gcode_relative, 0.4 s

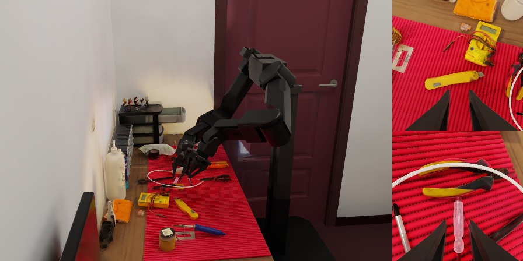R 440 150 25, 32 51 -80, 94 -27 21, 30. L 399 378 158, 55 16 -82, 26 -97 -1, 25. Camera 514 1786 862, -9 -93 -34, -99 10 0

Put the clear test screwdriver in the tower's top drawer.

T1 G91 G1 X0.0 Y0.0 Z0.7 A0.1 B0.1 C0.1 S27.1
T2 G91 G1 X0.0 Y0.0 Z0.0 A0.0 B0.0 C0.0 S25.8
